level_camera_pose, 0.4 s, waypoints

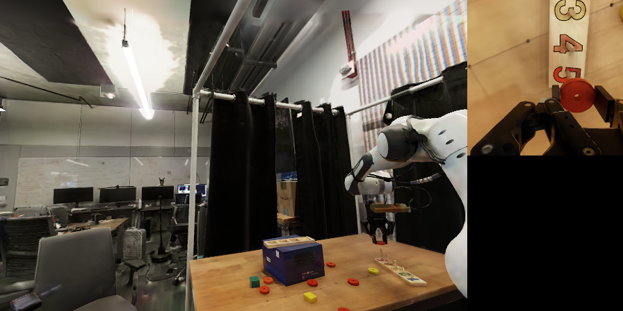R 655 297 912, 0 100 -1, -99 0 13, 37. Camera 392, 1 -14 99, 100 4 0
R664574478500600499401500513037

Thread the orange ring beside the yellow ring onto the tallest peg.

R664578478500600500401500512000
